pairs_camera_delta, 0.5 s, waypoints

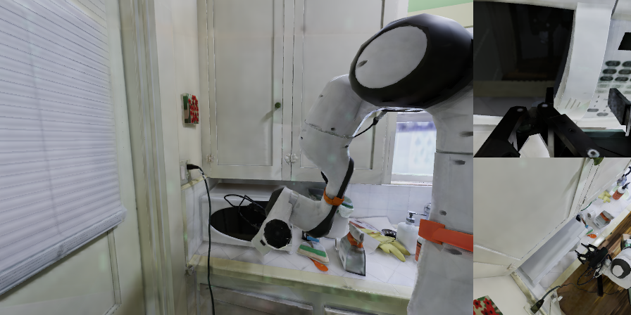R 164 321 723, 16 37 92, 99 -1 -17, 62. Camera 552, -1 -99 -11

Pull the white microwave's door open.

position x=+1 y=+14 z=+20 rotation rx=+0.1 ry=+0.5 rz=+1.3 grip=+1
